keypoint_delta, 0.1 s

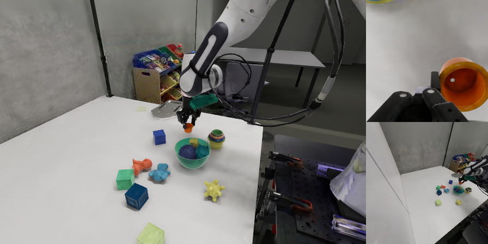R 29 474 781, -3 100 4, -80 0 -60, 50. Camera 571, 0 50 86, 100 0 0

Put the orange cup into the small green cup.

R561476474461500487525500534
